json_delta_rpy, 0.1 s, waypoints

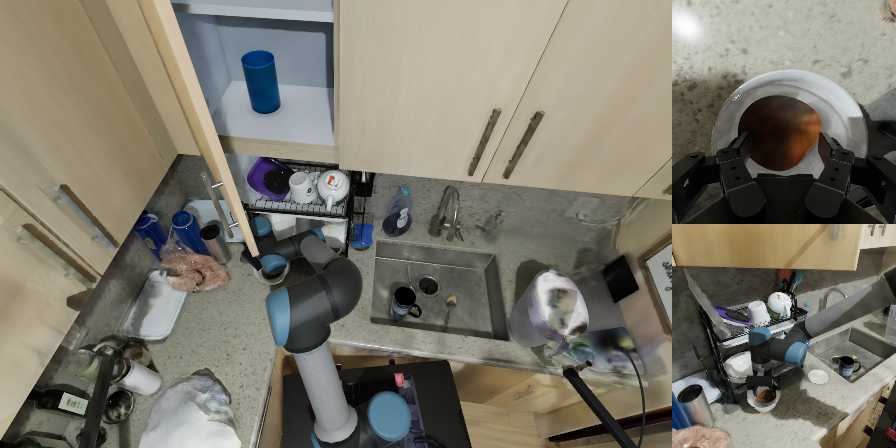R 519 434 75, 1 1 -100, 64 76 1, 65. Camera -156 133 1300, 60 4 -80, 6 -100 0

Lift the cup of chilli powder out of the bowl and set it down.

{"arm": {"position": {"x": -6.7, "y": 1.2, "z": 33.3}, "rotation": {"roll": -0.2, "pitch": -0.1, "yaw": 0.1}, "grip": 1.00}}
